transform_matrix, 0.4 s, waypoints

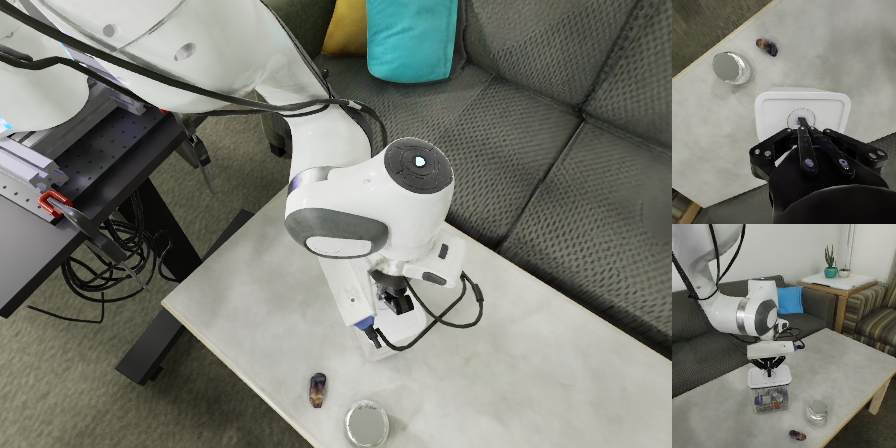R 612 42 169, -1 0 -100, -76 65 1, 1. Camera 665 -222 814, -25 46 -85, 88 48 0
matrix: -0.654 -0.756 -0.008 0.612 -0.756 0.654 0.000 0.042 0.005 0.006 -1.000 0.169; gripper: 0.001

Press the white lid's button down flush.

matrix: -0.654 -0.757 -0.006 0.610 -0.757 0.654 0.000 0.040 0.004 0.005 -1.000 0.207; gripper: 0.041
